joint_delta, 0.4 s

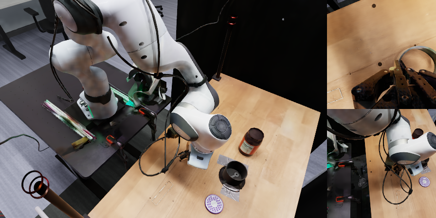R joints -14 27 19 -125 1 135 22, 475 71 29, -30 13 -95, 34 94 2, 4. Camera 664 -313 762, -44 51 -74, 76 65 0

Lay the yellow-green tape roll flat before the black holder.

R511507488506481504522496
